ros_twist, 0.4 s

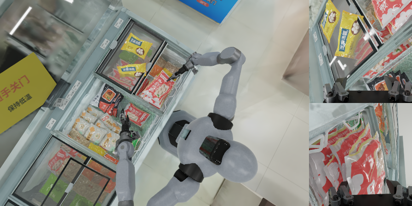R 367 -321 346, 38 87 -31, 13 28 95, 71. L 501 88 554, 50 -56 -66, -57 36 -74, 74. Camera 320 21 1627, 4 -9 -99, -85 -52 2

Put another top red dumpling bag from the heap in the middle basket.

right_twist: {linear: {x: -0.001, y: -0.004, z: 0.035}, angular: {x: -0.01, y: -0.02, z: 0.00}}
right_gripper: {position: 0.028}
left_twist: {linear: {x: 0.000, y: -0.001, z: 0.000}, angular: {x: 0.00, y: 0.00, z: 0.00}}
left_gripper: {position: 0.075}
